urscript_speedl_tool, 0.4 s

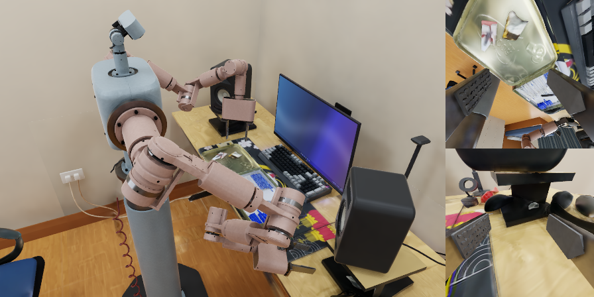R 280 887 657, 96 27 -4, -4 0 -100, 82. L 65 800 1265, -5 97 -25, 97 0 -22, 82. Camera 953, 0 56 83, 100 0 0

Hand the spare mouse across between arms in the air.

speedl(in_tool([0.030, -0.122, 0.081, -0.33, 0.01, 0.16]), a=5) # right
rq_move(1) # right
speedl(in_tool([0.000, 0.000, 0.000, 0.00, 0.00, 0.00]), a=5) # left
rq_move(0) # left
